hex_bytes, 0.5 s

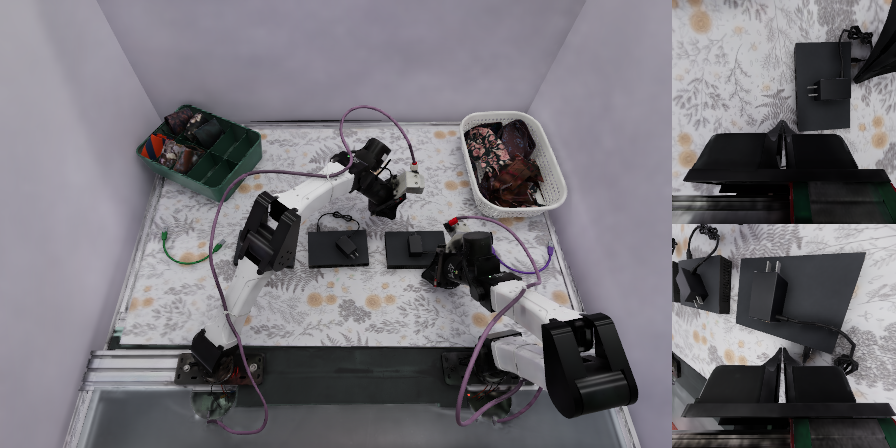R 211 930 417, -46 68 57, 88 42 21, 0. L 135 892 568, 70 71 -8, -4 -7 -100, 0. Camera 950, -2 85 52, 100 2 0

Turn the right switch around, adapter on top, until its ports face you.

80B7F38048148127F6FFF75F7F68C17F7814844FFF
